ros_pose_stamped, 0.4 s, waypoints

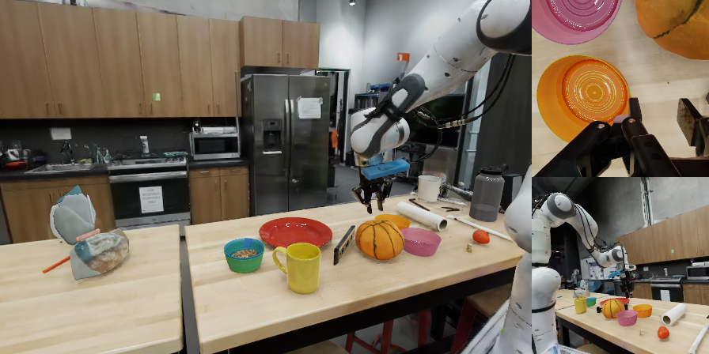R 465 -185 109, -12 -16 -98, 45 87 -20, 36. Camera -43 649 451, 79 -57 -24, -59 -81 -1
pose: {position: {x: 0.4649, y: -0.1846, z: 0.1090}, orientation: {x: -0.237, y: -0.966, z: 0.092, w: 0.039}}
gripper: {position: 0.0363}

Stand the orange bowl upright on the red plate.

pose: {position: {x: 0.4845, y: -0.2093, z: 0.0854}, orientation: {x: -0.263, y: -0.956, z: 0.122, w: 0.036}}
gripper: {position: 0.0362}
